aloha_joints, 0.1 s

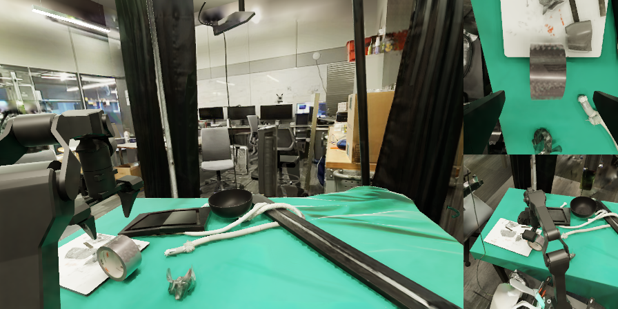R joints 48 112 112 -86 1 -49, 258 281 143, 6 5 -100, 99 12 6, 86. Camera 5 -205 397, 85 48 -21, 48 -88 -5
[0.833, 1.963, 1.956, -1.498, 0.010, -0.859, 1.00]

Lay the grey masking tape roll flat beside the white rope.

[0.835, 1.971, 1.951, -1.490, 0.012, -0.857, 0.90]
